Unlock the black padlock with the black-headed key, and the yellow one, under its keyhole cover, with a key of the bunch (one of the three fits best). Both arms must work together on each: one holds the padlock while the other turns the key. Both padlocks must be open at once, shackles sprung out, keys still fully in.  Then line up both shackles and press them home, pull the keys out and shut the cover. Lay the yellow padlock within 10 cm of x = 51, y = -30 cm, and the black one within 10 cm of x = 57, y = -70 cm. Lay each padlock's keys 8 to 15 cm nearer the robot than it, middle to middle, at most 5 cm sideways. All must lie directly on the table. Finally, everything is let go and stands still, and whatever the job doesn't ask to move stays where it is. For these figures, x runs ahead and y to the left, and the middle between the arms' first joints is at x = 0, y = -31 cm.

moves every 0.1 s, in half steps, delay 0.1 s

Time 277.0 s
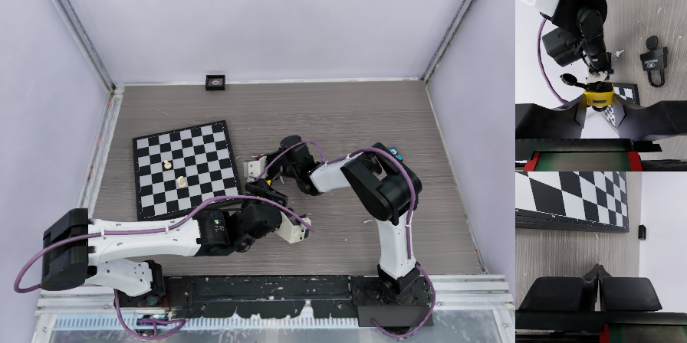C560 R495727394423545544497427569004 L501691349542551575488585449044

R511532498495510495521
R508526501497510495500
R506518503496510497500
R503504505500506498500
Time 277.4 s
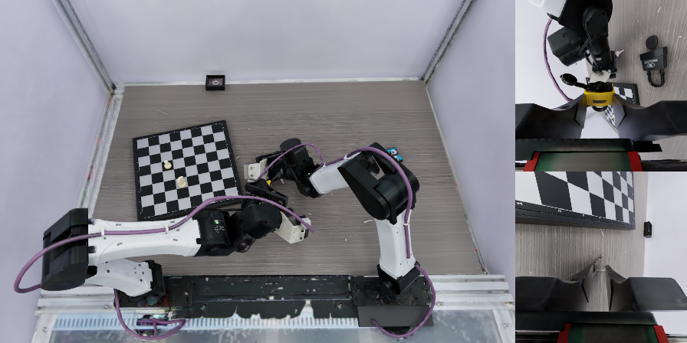C560 R496731393425549545497429571026 L501692349542551575488585449044

R501496506
R499494506
R499492504
R498494502
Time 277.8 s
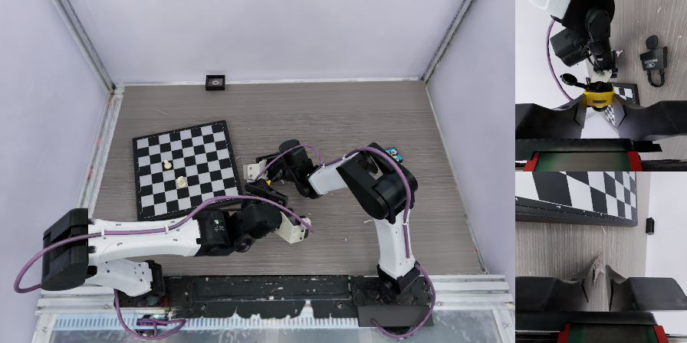C560 R497732393426549547498429571026 L501692349542551575488585449044

R498492502
R498494502
R498494502
R498494502
R498494502
R498494502
R498494502
R498494502
R498494502
R498496502
R498496502
R498496502
R498496502
R498496502
R498496502
R498496502
R502492498
R507488495
R518476489
R530464483
R535440478
R535428474
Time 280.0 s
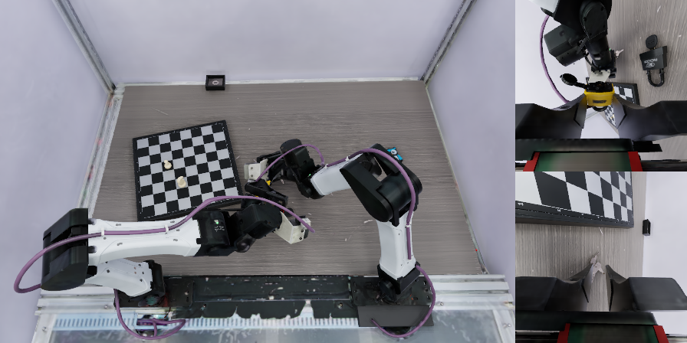C560 R498726392425546547498428569026 L501692349541551575487585449044

R534432480
R536448480493502495500
R532484482489502492500
R524506482487502491500
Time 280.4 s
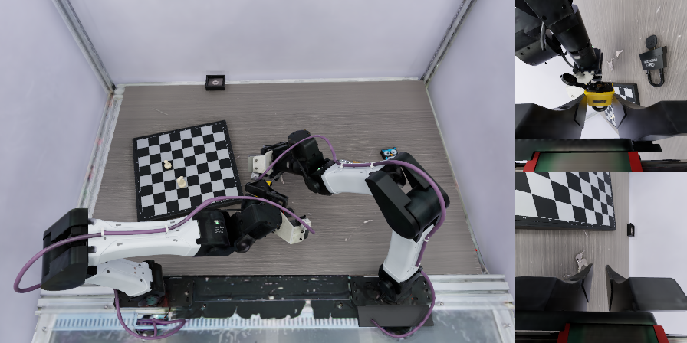C560 R500713391424544548500426567026 L501692349542551575487585449044

R515514487489500494500
R514514490491500494500
R512510492494500497500
R511508494494500497500
